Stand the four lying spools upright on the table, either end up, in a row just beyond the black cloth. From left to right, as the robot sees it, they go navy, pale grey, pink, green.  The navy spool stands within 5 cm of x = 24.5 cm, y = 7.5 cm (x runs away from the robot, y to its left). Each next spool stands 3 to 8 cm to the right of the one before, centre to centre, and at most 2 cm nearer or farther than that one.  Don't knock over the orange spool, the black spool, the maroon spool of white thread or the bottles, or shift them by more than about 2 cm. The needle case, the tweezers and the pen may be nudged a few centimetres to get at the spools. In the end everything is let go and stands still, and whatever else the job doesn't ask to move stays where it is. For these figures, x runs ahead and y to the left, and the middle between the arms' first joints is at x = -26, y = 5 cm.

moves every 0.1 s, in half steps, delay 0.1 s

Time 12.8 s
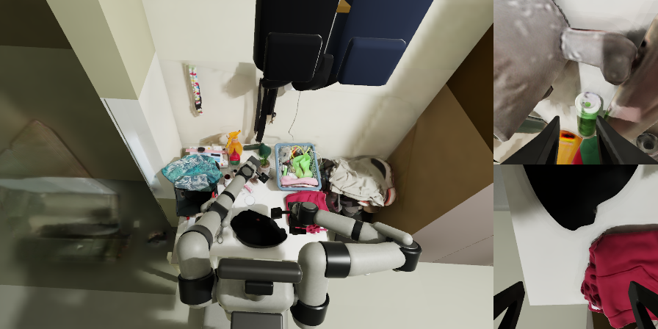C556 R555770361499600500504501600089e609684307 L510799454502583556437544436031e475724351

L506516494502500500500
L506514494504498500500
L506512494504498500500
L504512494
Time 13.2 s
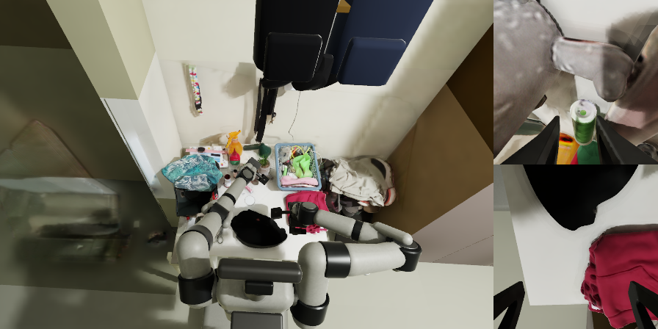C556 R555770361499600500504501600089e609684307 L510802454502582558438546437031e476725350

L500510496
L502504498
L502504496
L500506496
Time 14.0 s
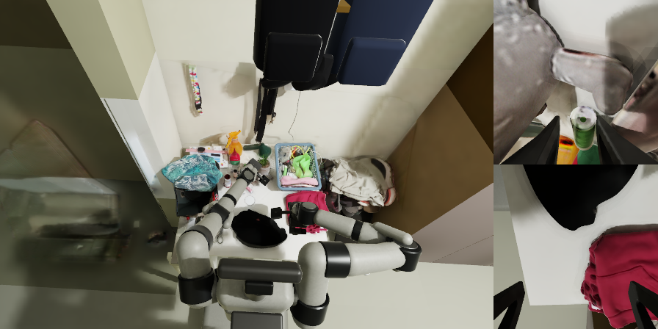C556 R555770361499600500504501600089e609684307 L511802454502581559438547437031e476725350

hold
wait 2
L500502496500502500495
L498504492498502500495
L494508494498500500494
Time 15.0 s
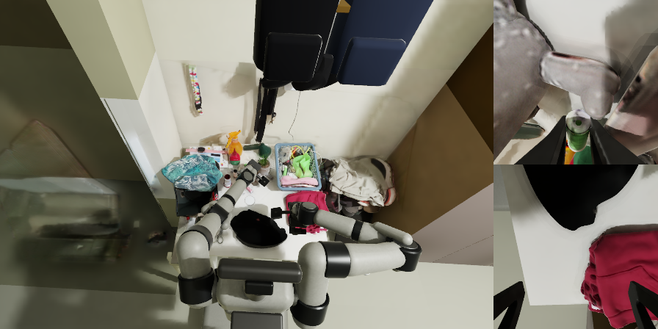C556 R555770361499600500504501600089e609684307 L511803453502581558437546438019e475726350

L498502500500500500491
L498504498498500500495
L498502498500500500495
L498498500498500500495
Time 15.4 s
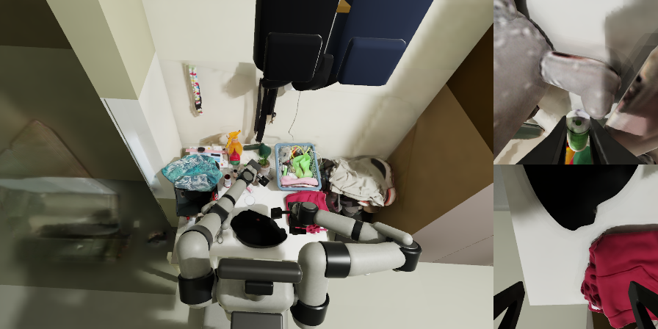C556 R555770361499600500504501600089e609684307 L510803453502581558437547438018e475726350

L496496500496500500505
L498484504494500502500
L496478506494500502500
L494470510492498500500
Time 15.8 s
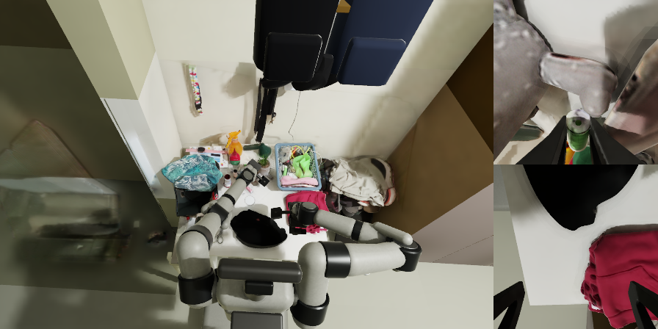C556 R555770361499600500504501600089e609684307 L511803452502583556437544436018e475725350

L493462514494500502500
L495462514496500502500
L496472510
L492486506
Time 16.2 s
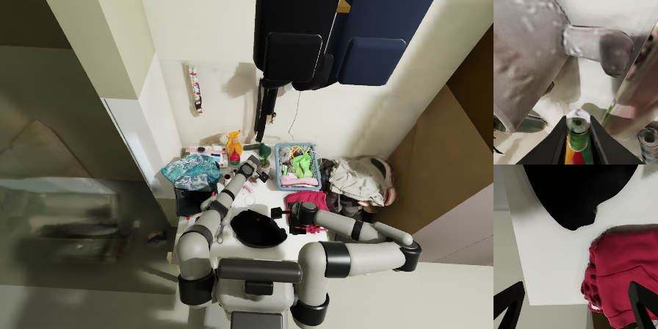C556 R555770361499600500504501600089e609684307 L509797454501585553437541434018e475722351

L496494502
hold
L498496502
L500494502
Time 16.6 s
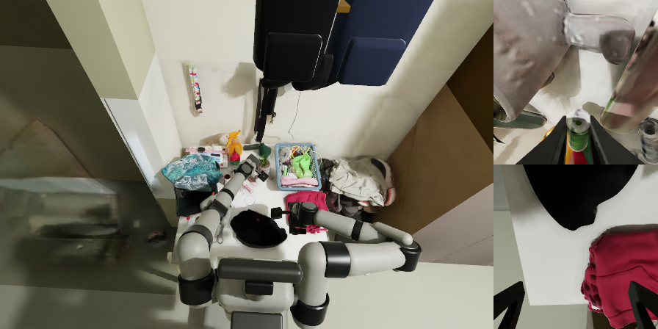C556 R555770361499600500504501600089e609684307 L509797454500585552437541434018e475721352

L502494502
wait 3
L500494500496498496500
L500488500494498492500
L504478492491494484500
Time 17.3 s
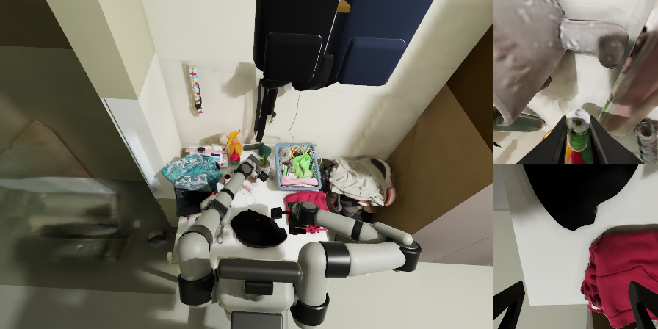C556 R555770361499600500504501600089e609684307 L509797453501587550437540433018e473721352

L503472484489492478500
L499484470487490475500
L494494464485486473500
L498508452483488473500
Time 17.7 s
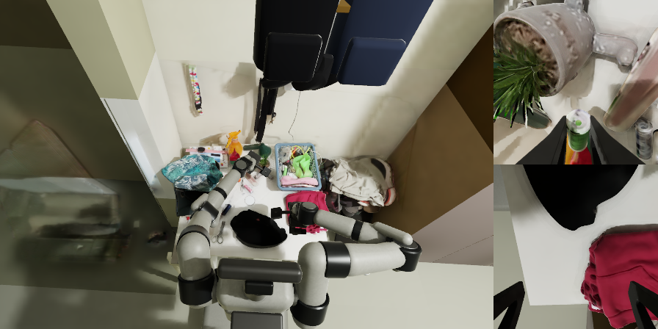C556 R555770361499600500504501600089e609684307 L512789450515589544449545427018e465724350

L502510450483488471500
L504500454483488471500
L504498456483488471500
L508498458483488471500
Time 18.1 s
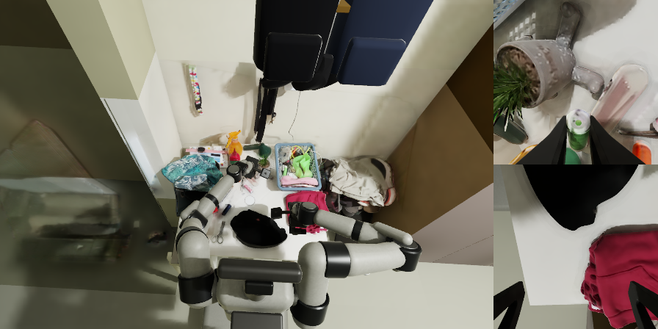C556 R555770361499600500504501600089e609684307 L515789440531589534464545418018e455731345

L506498458483488469500
L518500455483488469500
L528504453483486471500
L542506450483486471500
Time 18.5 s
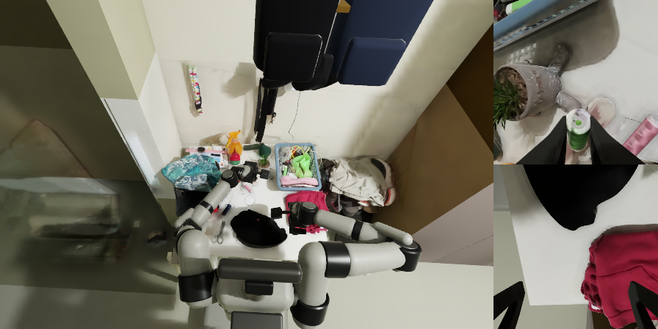C556 R555770361499600500504501600089e609684307 L520788431548583527480541411018e450738339

L548504450483486469500
L548504452483484469500
L544502458487484469500
L531498477493490478500
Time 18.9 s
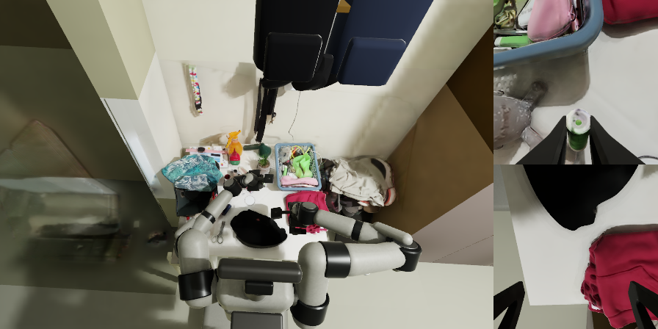C556 R555770361499600500504501600089e609684307 L529789420562575521495531405018e451745332

L525498483493490482500
L523498483491488482500
L527490485493490482500
L520494489495492486500
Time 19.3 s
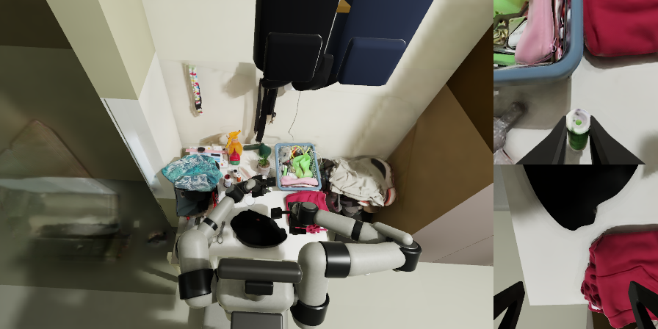C556 R555770361499600500504501600089e609684307 L535790414570568520503525403018e452750327

L514500491493490482500
L512500495491488480500
L510500498491488480500
L510498500495492486500
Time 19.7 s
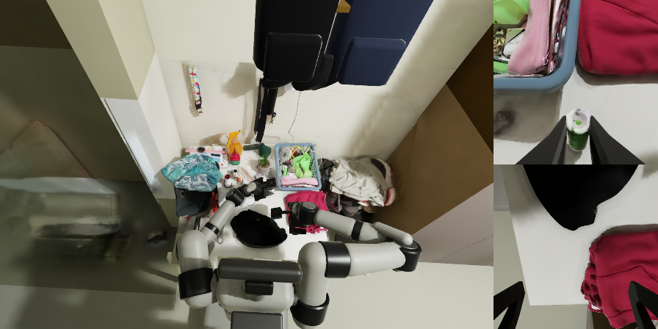C556 R555770361499600500504501600089e609684307 L538790411577561519510518402018e454753324

L502500504493490480500
L500500506489486472500
L498508508485484471500
L502514502485486471500
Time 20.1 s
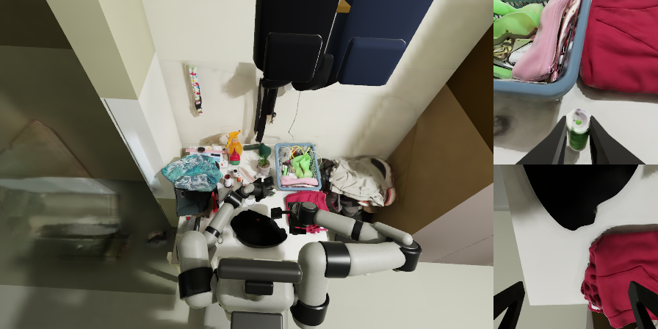C556 R555770361499600500504501600089e609684307 L540789411584550520518509402018e457756321

L500510504489490478500
L498506504493492486500
L500502504496494492500
L498500506
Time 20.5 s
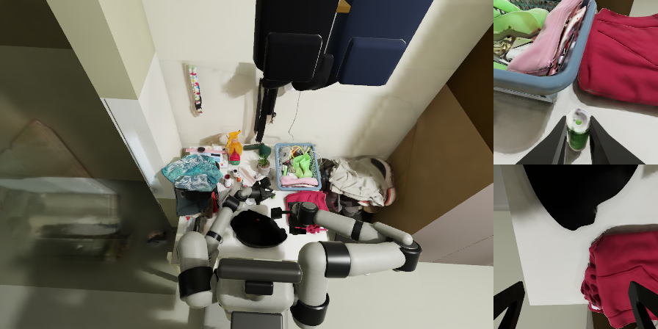C556 R555770361499600500504501600089e609684307 L540791411589540521523500403018e459759318

L498500508
L496502508
L496502506
L496502506
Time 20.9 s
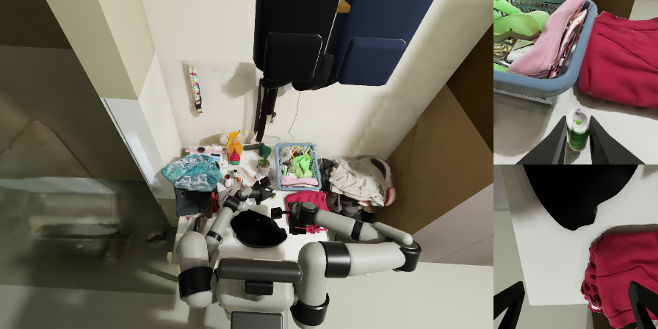C556 R555770361499600500504501600089e609684307 L540790411589539521524499403018e460759318

L496500506
hold
hold
hold
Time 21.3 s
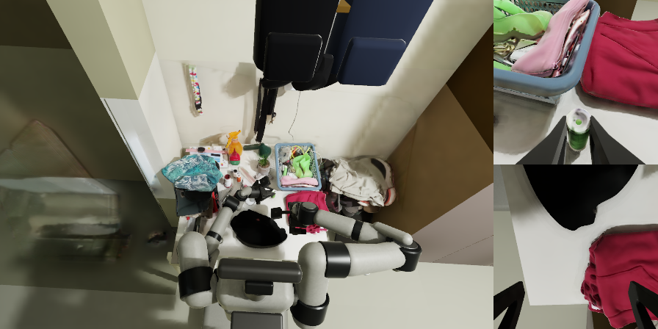C556 R555770361499600500504501600089e609684307 L540790411589539522525499403018e460759318

hold
L500506500
L500512500
L500514500
L500512500
L500512500
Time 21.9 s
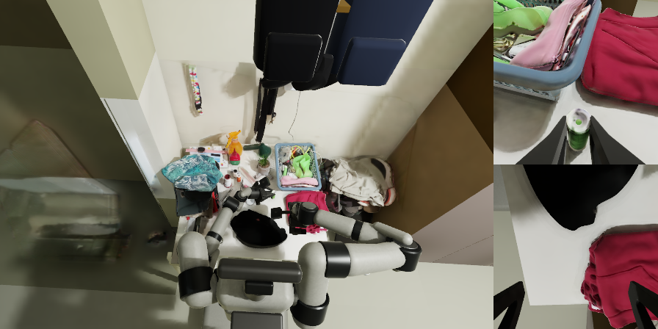C556 R555770361499600500504501600089e609684307 L540793411589539522525498403018e460759318

L500512500
L500500500
L500500500
hold
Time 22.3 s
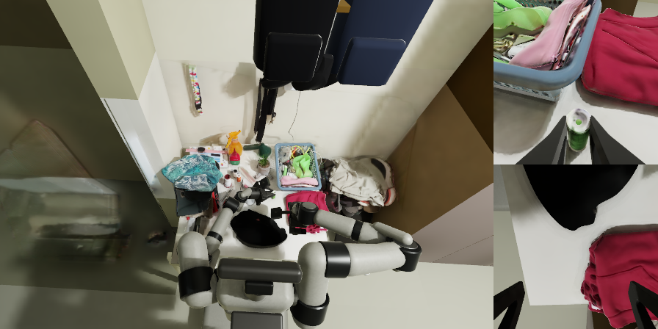C556 R555770361499600500504501600089e609684307 L540793412590538523525499403018e461759318

hold
L500502498500500500521
L500502498500500500521
L500502500500500500514
hold
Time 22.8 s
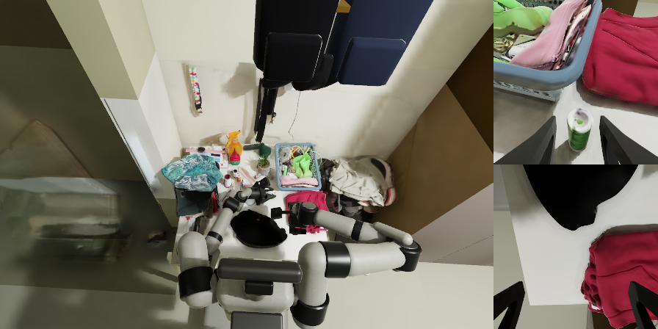C556 R555770361499600500504501600089e609684307 L540793412590538523525499403037e461759318

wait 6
L498496498502502504500
L494492498502506510500
L490490498505512522500
L490486494509518530500
L492482498513522531500
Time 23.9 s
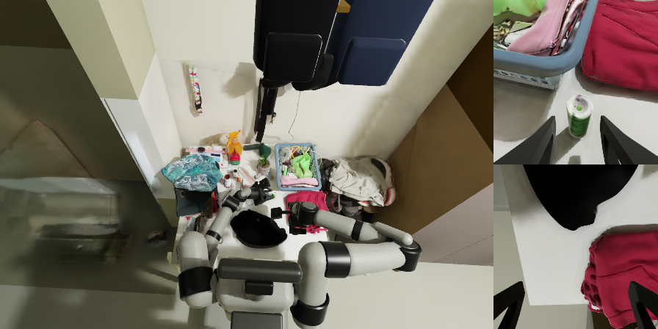C556 R555770361499600500504501600089e609684307 L538794411586546520522501402038e458757320

L490494498512522533500
L488504497510522536500
L488504497510522534500
L488502501510520534500
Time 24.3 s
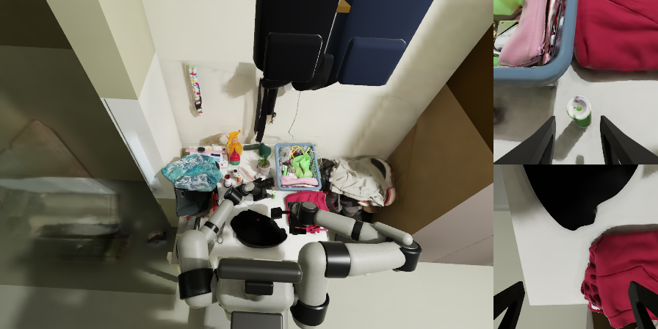C556 R555770361499600500504501600089e609684307 L537792411577563514506514401038e454752326

L484506499508520536500
L484508497508522538500
L484504501510520536500
L484504501510520536500
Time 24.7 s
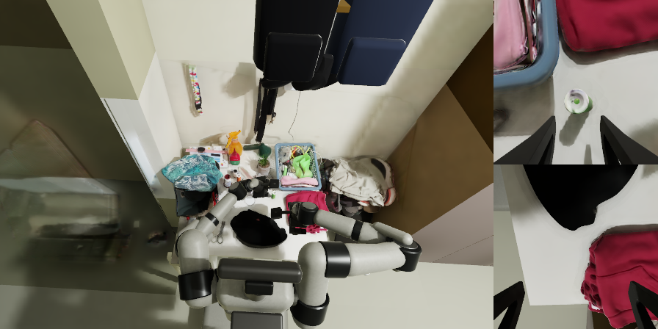C556 R555770361499600500504501600089e609684307 L535793412562578509489520403038e452745333

L482506499508520536500
L482506501508520536500
L482502503510520536500
L486500501510520536500
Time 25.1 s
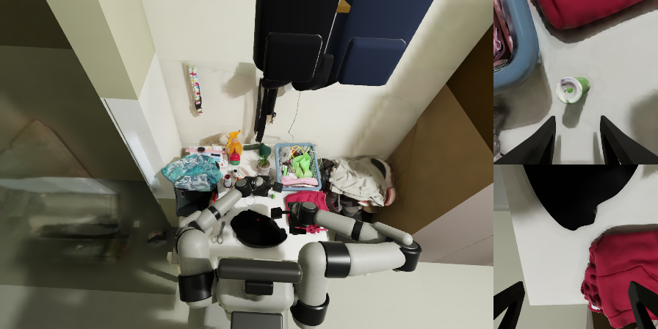C556 R555770361499600500504501600089e609684307 L532794412542590508471522407038e453737339

L490498500510520536500
L490500502510518536500
L488500503508518536500
L484500503508520536500
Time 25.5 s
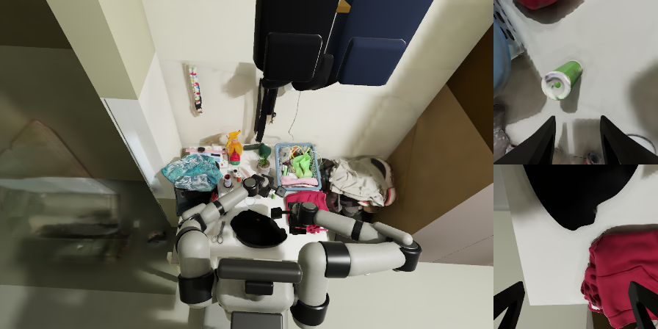C556 R555770361499600500504501600089e609684307 L530795412520597511454520414038e455731344

L482498505510520534500
L461498514512516533500
L447502518509510532500
L447502520507506524500
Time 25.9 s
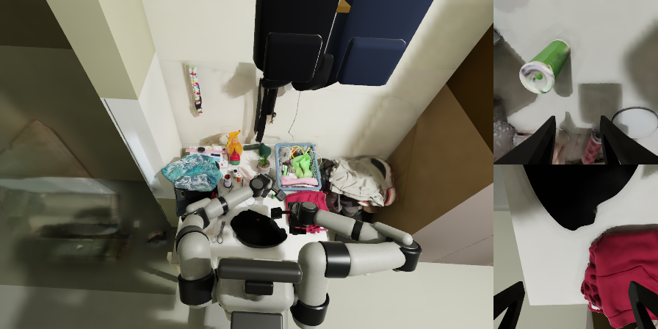C556 R555770361499600500504501600089e609684307 L525795415501598518440514421038e458725347

L451506516507506522500
L456508510505506520500
L462508506505504518500
L466504508505502516500
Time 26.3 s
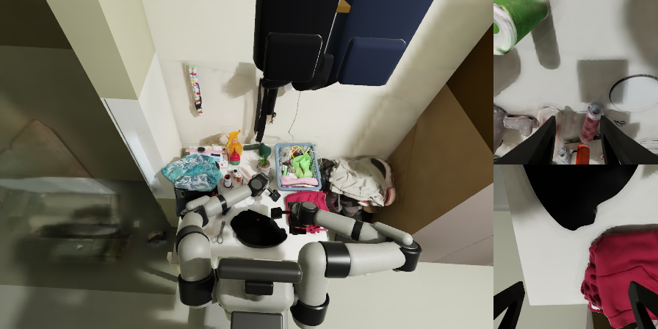C556 R555770361499600500504501600089e609684307 L518796418489597523436511424038e457722348

L470506505503502514500
L474504505501502512500
L480508503503506518500
L484512501505510526500
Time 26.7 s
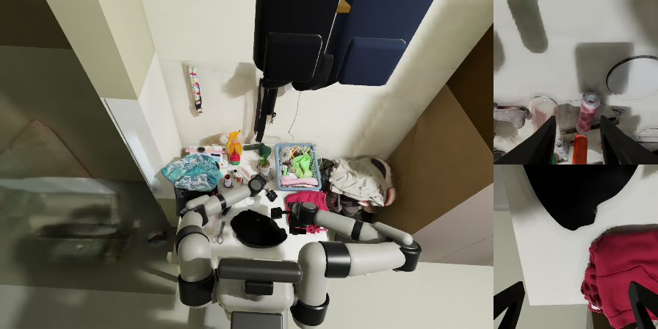C556 R555770361499600500504501600089e609684307 L513796420482595526434508425038e458721348

L494510496505510524500
L502506496503510516500
L498502500503508514500e518484507
L492502500500504510500e512486505
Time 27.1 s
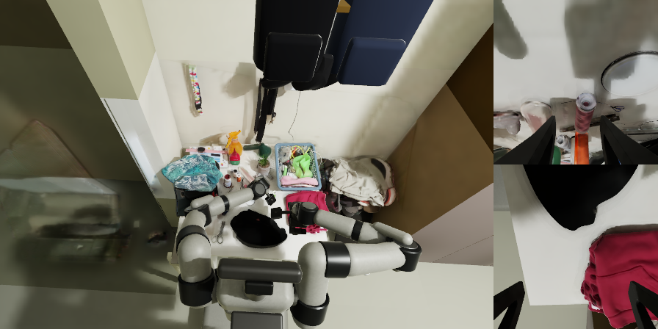C556 R555770361499600500504501600089e609684307 L512799420472591531429502430038e461720349

hold
hold
hold
hold
hold
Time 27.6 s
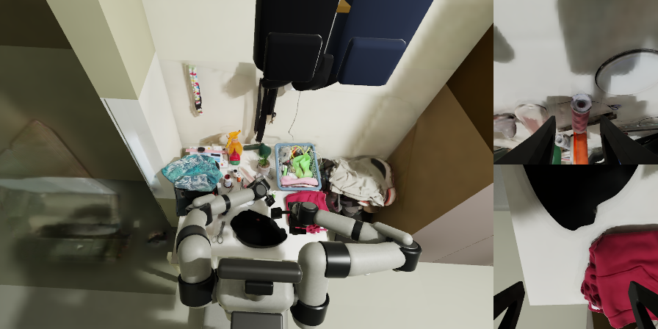C556 R555770361499600500504501600089e609684307 L511799420470590532427500431038e462719349

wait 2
L500502500
L496504500
L496508500500502502500
L494512500
L494514502
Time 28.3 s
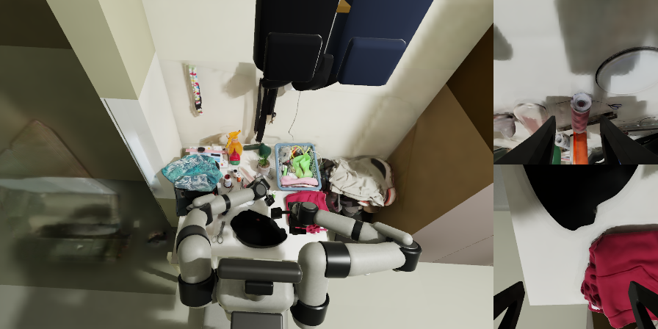C556 R555770361499600500504501600089e609684307 L511799420469590532428499431038e462719349

L500514500
L500514500
L502514500
L500516500
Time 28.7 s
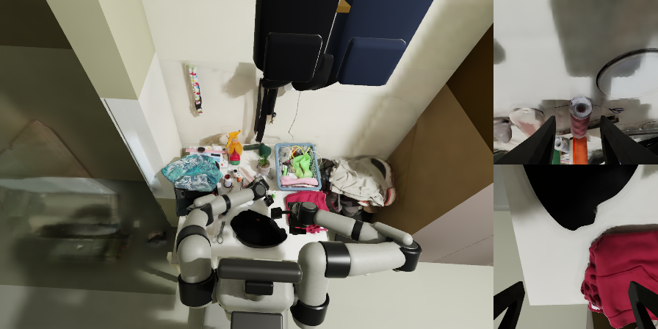C556 R555770361499600500504501600089e609684307 L510801421469590532427499431038e463719349

L502516500
L502512500
L502510500
L502504502
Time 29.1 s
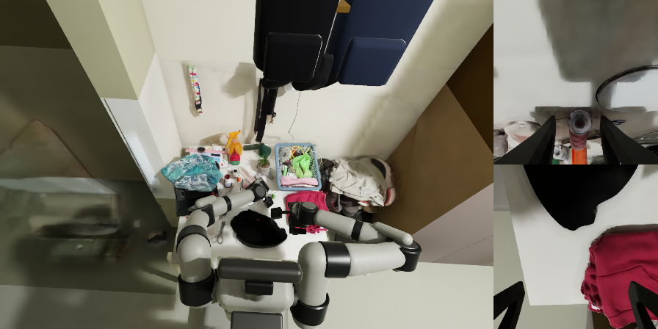C556 R555770361499600500504501600089e609684307 L510804420469590532427499431038e464720349

hold
hold
hold
hold
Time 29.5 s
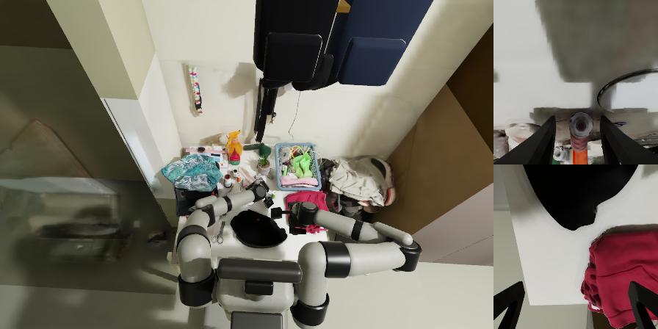C556 R555770361499600500504501600089e609684307 L510804420469589532427499431038e464721349

L500502498502502500495
L500502494500502498495
L500502494500500500490
L496502496500500500490
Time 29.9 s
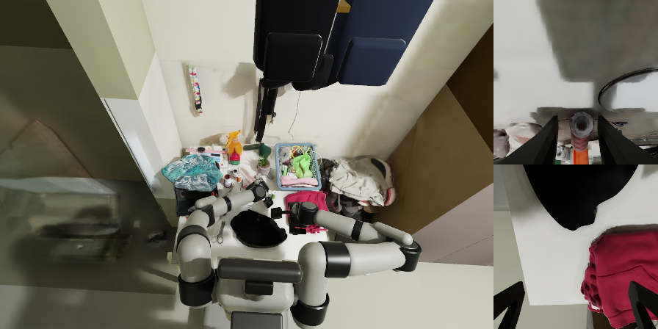C556 R555770361499600500504501600089e609684307 L510804421469589533427500432032e464721349

L498502496500500500490
L498502496500500500490
L498502496500500500490
L498502496500500500491
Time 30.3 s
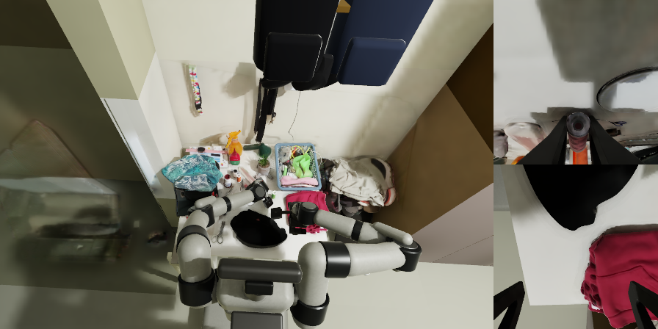C556 R555770361499600500504501600089e609684307 L510804420469589533427500432018e464721349

L498502496500500500495
L500502498500500500495
L500494498500500500495
L500488498500500500505
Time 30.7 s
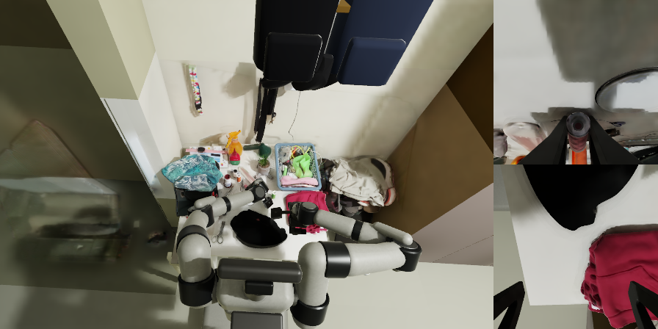C556 R555770361499600500504501600089e609684307 L510804420469589533427500432017e463721349

L498472500
L496460498
L494458502
L494464502
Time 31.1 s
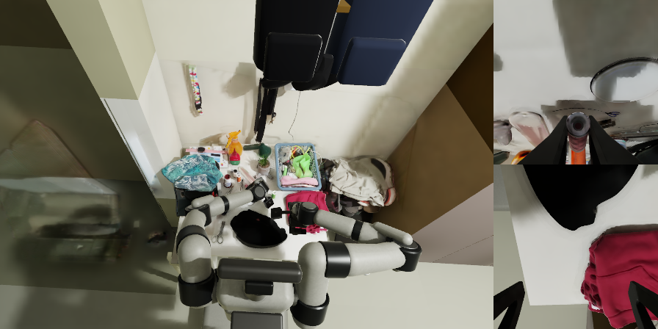C556 R555770361499600500504501600089e609684307 L511800419471590533426501432017e461719349

L494482498
L496494498
L496500498
L496500498
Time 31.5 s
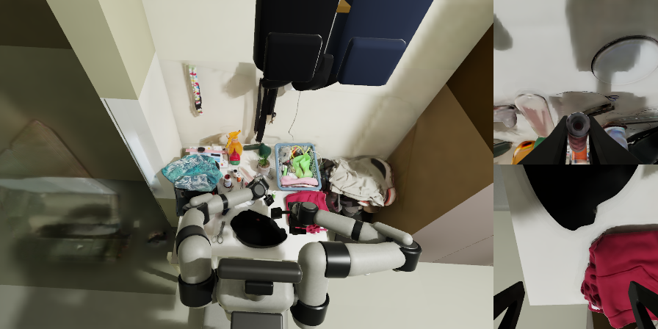C556 R555770361499600500504501600089e609684307 L510797420471590533426501432017e459717349

L498498496
hold
hold
hold
hold
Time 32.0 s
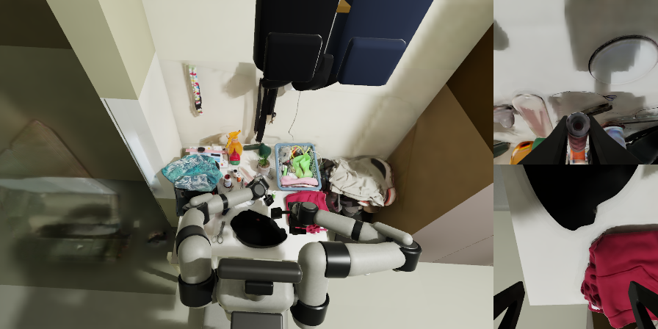C556 R555770361499600500504501600089e609684307 L510797419470590532427500432017e459717349

hold
L500496500498498496500
L500494500496494490500
L502488500495488480500
L504480502493484472500
L512486497493482470500
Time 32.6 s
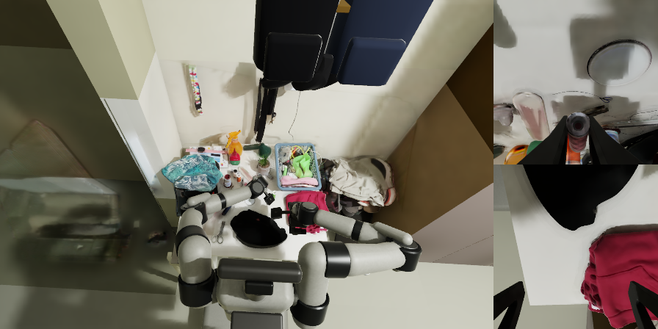C556 R555770361499600500504501600089e609684307 L511795418476593527431503428017e457717349

L518492495493480468500
L525502487490480466500
L528500491491480468500
L526498493491480468500
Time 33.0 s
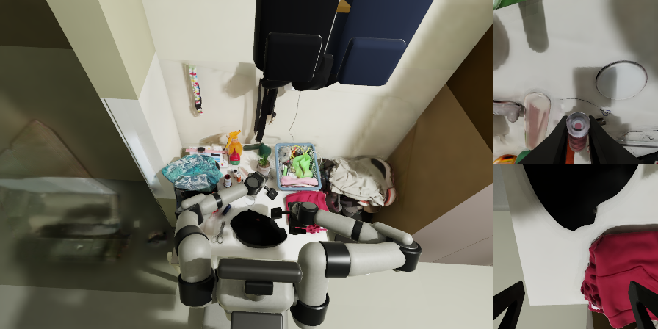C556 R555770361499600500504501600089e609684307 L515793416493598518443511418017e453720348

L528496491491480468500
L526496491491478468500
L524498491491478468500
L520498495492480466500
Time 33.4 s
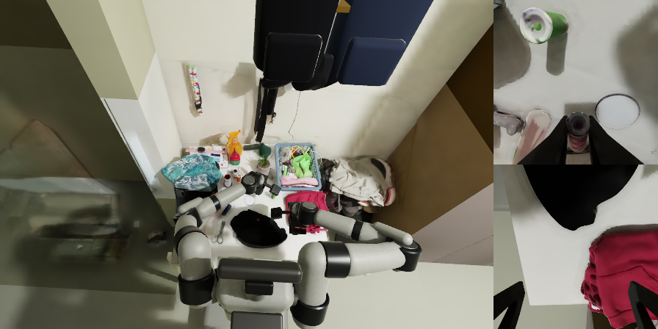C556 R555770361499600500504501600089e609684307 L521792413512599510458514410017e451725345

L516500497492480466500
L506502500495480468500e479526479
L504502502494482466500e479528477
L502500504496482466500
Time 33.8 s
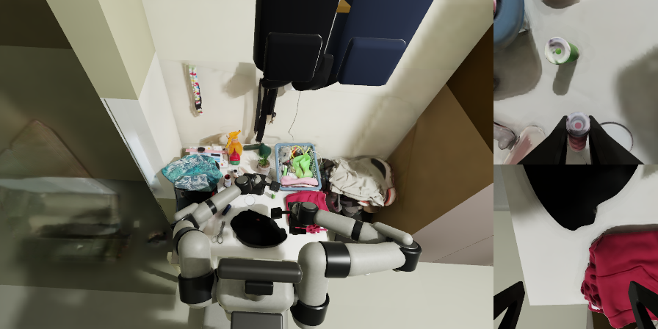C556 R555770361499600500504501600089e609684307 L525792411534594506474516405017e448731342

L500500506496480466500
L506502500494482466500
L506500502494482466500
L504498504496482466500
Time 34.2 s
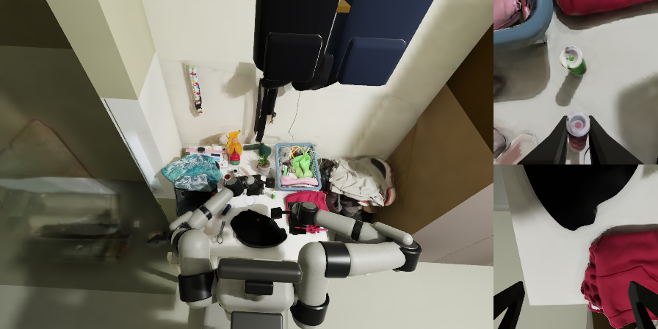C556 R555770361499600500504501600089e609684307 L526791411555583508490515402017e445738336

L504498504496482464500
L502502504494480466500
L500504504494480466500
L504504504494482466500
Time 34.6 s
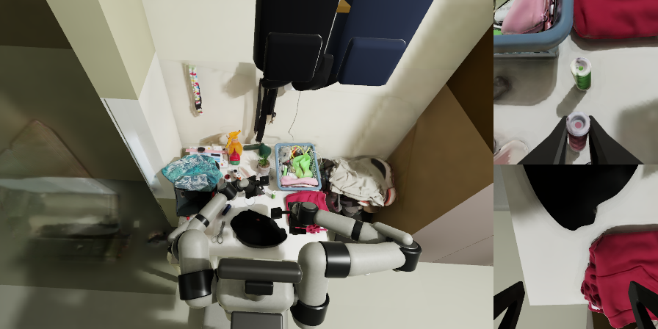C556 R555770361499600500504501600089e609684307 L527791411572569511506511401017e445745329

L504506504494480466500
L504508506493480468500
L500512504493480468500
L500506506495484476500
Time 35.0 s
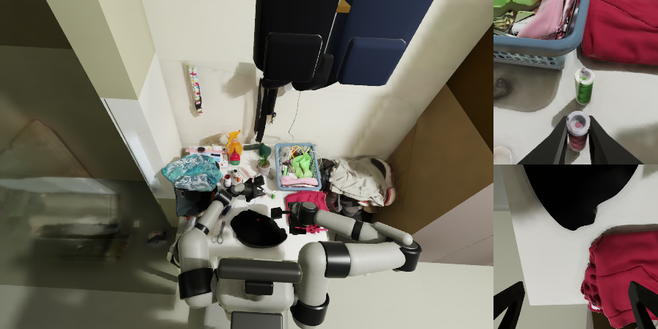C556 R555770361499600500504501600089e609684307 L529791411584551517518503402017e447752322

L496510506495488486500
L496504508500494494500
L494500510502494496500
L494500510
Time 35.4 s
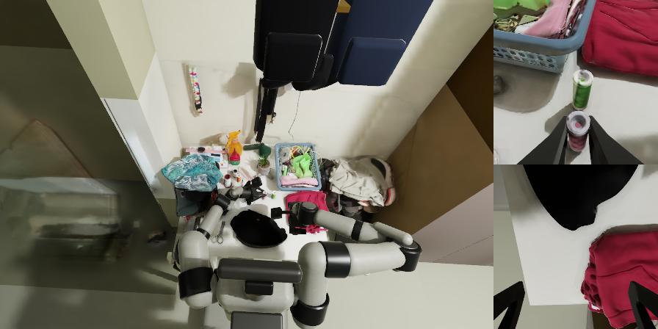C556 R555770361499600500504501600089e609684307 L529793410588544519523497403017e449755319

L495498512
L494498510
L494500510
L496500506
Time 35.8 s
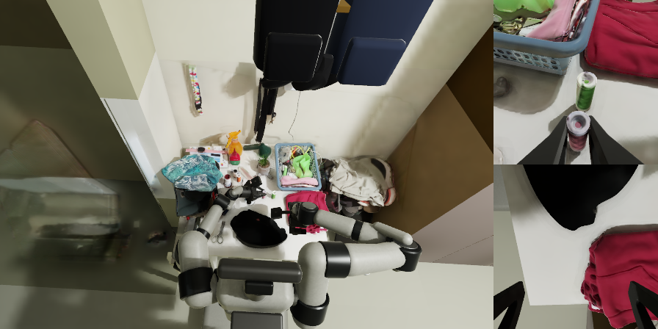C556 R555770361499600500504501600089e609684307 L529792411588544521524498403017e449755319

L498500504
hold
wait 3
L500506500
L500512500
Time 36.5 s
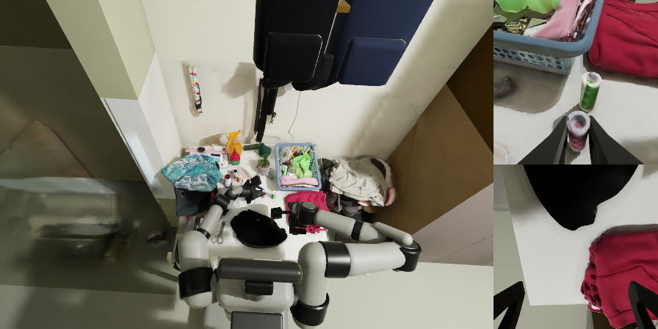C556 R555770361499600500504501600089e609684307 L529792412588543522525498403017e449755319

L500516500
L498516500
L500514500
L498518498
